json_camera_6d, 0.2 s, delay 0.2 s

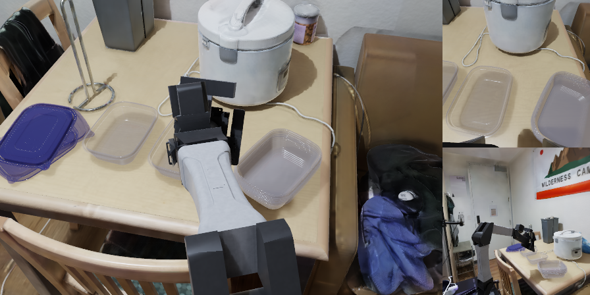R -19 4 796, 16 -19 97, 98 14 -14, 73. Camera 753, 0 -70 -72
{"arm": {"position": [-0.019, 0.004, 0.796], "rotation": [0.112, -0.972, -0.207, 0.980, 0.142, -0.137], "gripper": 0.073}}

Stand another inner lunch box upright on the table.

{"arm": {"position": [-0.019, 0.003, 0.794], "rotation": [0.114, -0.970, -0.215, 0.979, 0.146, -0.139], "gripper": 0.074}}
